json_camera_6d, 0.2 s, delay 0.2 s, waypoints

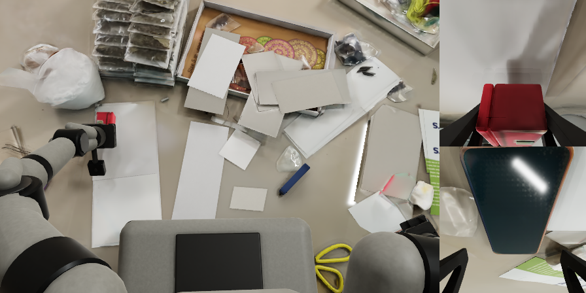R 574 266 945, 34 13 93, -40 -88 27, 88. L -347 -38 995, -7 -12 99, -100 1 -6, 49. Camera 999, 6 -32 -95
{"right": {"position": [0.574, 0.266, 0.945], "rotation": [-0.852, 0.463, 0.242, -0.401, -0.877, 0.265], "gripper": 0.088}, "left": {"position": [-0.347, -0.038, 0.995], "rotation": [0.004, 0.993, 0.121, -0.998, 0.012, -0.065], "gripper": 0.049}}

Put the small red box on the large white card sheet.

{"right": {"position": [0.574, 0.266, 0.945], "rotation": [-0.852, 0.465, 0.241, -0.400, -0.875, 0.273], "gripper": 0.090}, "left": {"position": [-0.348, -0.029, 1.010], "rotation": [0.000, 0.994, 0.111, -0.998, 0.007, -0.059], "gripper": 0.012}}
